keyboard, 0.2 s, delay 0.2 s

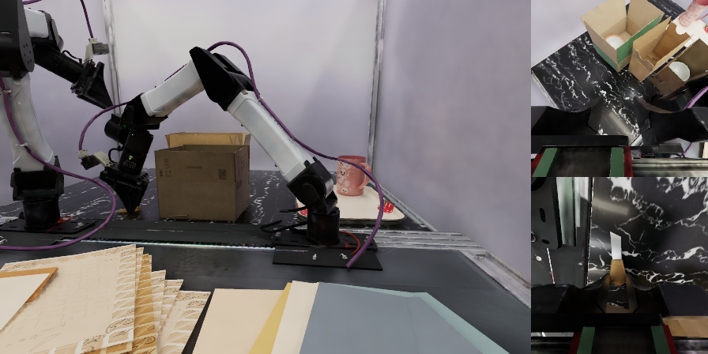R -354 233 742, -39 92 -5, -14 0 99, 32. L -464 -35 884, 64 48 59, 68 -1 -73, 61. Camera 250, 0 20 98, 100 0 0

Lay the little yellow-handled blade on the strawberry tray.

R> d7 r29 s1 k1 e1 l1 x32
